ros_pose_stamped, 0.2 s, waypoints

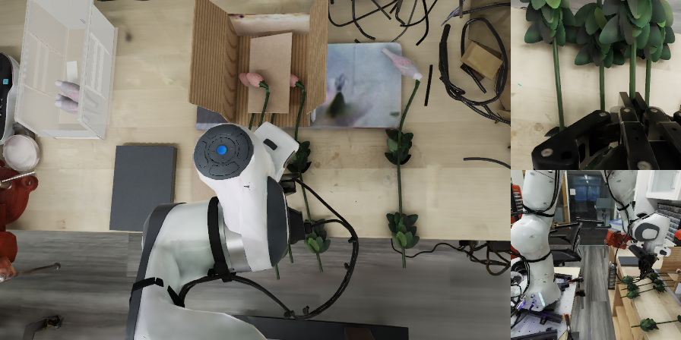R 516 98 59, -9 -1 -100, -14 99 0, 7. Camera 469 -8 865, 12 15 -98, 2 -99 -15
pose: {position: {x: 0.5161, y: 0.0976, z: 0.0594}, orientation: {x: 0.069, y: -0.997, z: 0.004, w: 0.046}}
gripper: {position: 0.0071}

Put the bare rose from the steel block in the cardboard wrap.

pose: {position: {x: 0.5169, y: 0.0978, z: 0.0523}, orientation: {x: 0.068, y: -0.997, z: 0.003, w: 0.045}}
gripper: {position: 0.0067}
